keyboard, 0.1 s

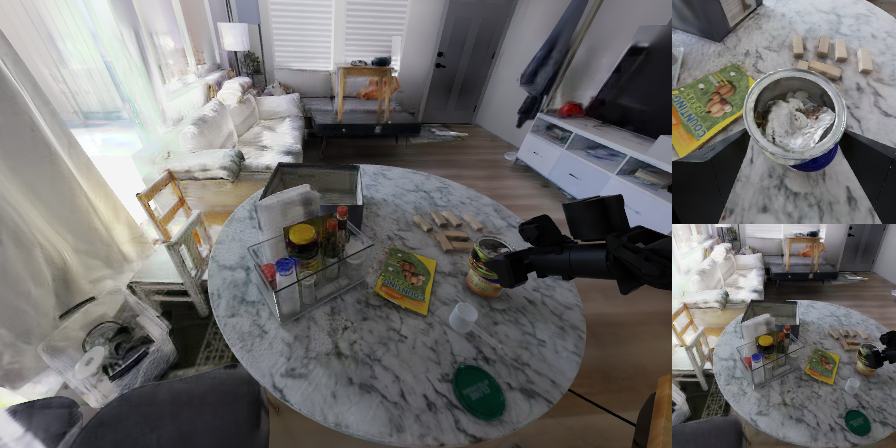R 384 396 390, -27 69 67, 93 0 37, 76. Camera 517, 2 62 79, 100 -3 0

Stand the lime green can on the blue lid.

> d1 r1 x16
